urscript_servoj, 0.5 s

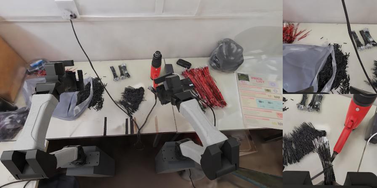R joints 14 67 50 -33 -7 -7, 278 -183 134, 59 28 -76, 41 -91 -2, 17. L joints 0 72 69 -42 0 -1, 331 270 216, 71 0 -70, 1 -100 1, 74. Camera -109 -43 877, 50 -3 -87, -6 -100 1
servoj([0.2497, 1.1648, 0.8646, -0.5708, -0.1241, -0.1190]) # right
rq_move(198) # right
servoj([-0.0002, 1.2604, 1.2103, -0.7264, 0.0026, -0.0177]) # left
rq_move(0) # left

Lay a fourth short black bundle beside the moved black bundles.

servoj([0.4297, 1.4947, 1.0831, -0.4860, 0.0302, 0.0397]) # right
rq_move(255) # right
